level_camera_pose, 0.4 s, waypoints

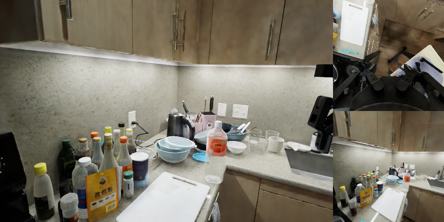R 342 132 301, 0 100 1, 98 1 -19, 85. Camera 524, 1 21 98, 100 -3 0
R586533325500600501598501481085

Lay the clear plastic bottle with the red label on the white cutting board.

R571542364506594534598501482085
